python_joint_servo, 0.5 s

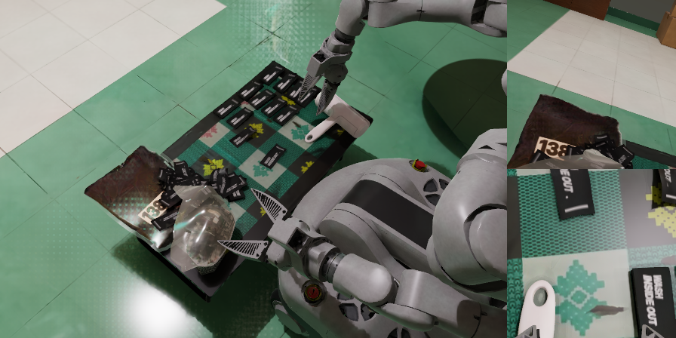R joints -3 -61 -61 -101 3 -36 65, 518 -229 109, 11 26 -96, 99 -9 9, 63. L joints 121 -18 -13 -164 -18 28 -13, 349 277 282, 93 2 -37, 14 -95 29, 119. Camera 21 623 1163, 37 -43 -82, -75 -66 2
right.servo_j([-0.054, -1.062, -1.063, -1.762, 0.051, -0.621, 1.139])
right.gripper.move(0.063)
left.servo_j([2.107, -0.311, -0.222, -2.860, -0.318, 0.486, -0.221])
left.gripper.move(0.119)

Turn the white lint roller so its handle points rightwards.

right.servo_j([0.111, -1.100, -1.251, -1.865, -0.016, -0.815, 1.237])
right.gripper.move(0.065)
left.gripper.move(0.118)
